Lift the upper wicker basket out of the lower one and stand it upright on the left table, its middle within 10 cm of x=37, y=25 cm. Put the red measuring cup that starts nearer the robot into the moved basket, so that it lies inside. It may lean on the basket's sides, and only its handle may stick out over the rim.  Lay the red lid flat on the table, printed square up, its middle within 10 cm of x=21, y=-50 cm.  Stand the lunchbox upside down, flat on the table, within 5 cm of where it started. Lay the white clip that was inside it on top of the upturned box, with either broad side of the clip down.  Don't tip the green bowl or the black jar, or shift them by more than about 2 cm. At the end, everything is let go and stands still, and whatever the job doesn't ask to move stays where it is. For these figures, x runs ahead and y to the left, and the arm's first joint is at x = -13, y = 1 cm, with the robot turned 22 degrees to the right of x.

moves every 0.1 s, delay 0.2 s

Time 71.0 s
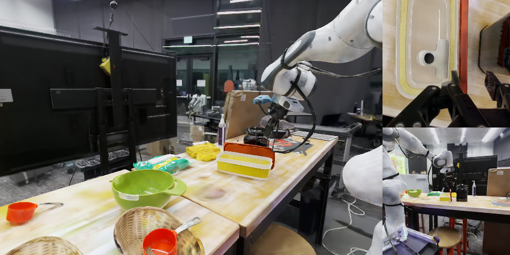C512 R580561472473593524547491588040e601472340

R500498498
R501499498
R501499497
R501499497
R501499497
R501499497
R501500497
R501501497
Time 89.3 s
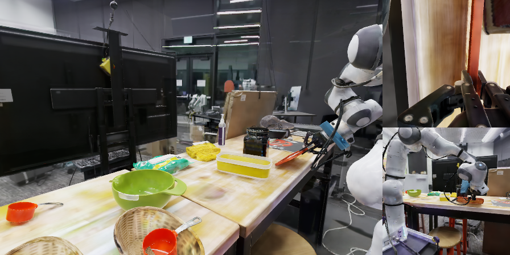C512 R636581496440570540450429549012e626477378

R481492502500497504490
R481492502500497504490
R484492502500498504490
R489493502501499503490
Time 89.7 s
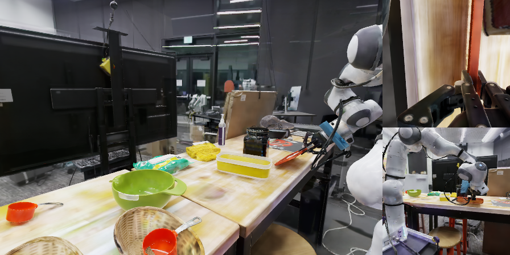C512 R635581496439569539450428548012e626477378

R495494501
R499496500
R501497499
R501498498
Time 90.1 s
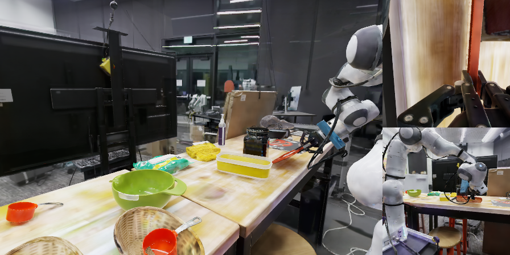C512 R631580497436567538451427547012e625477378

R501498498
R501499498
R500499498
R500499498
R499499498
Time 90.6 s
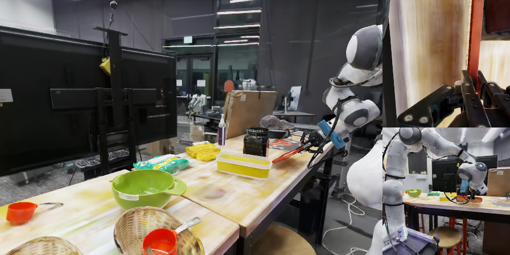C512 R632580497436567538451427547012e625477378

R499499498
R499499498
R499499498
R499499498
hold
R499500498
R499501498
hold
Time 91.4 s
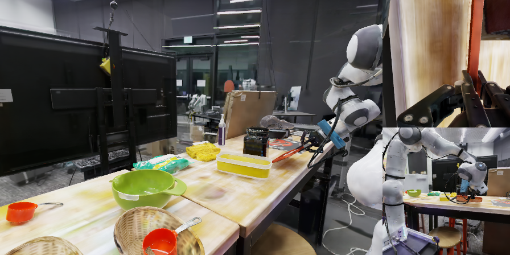C512 R632579496436567538451426547012e625477378

hold
hold
hold
hold
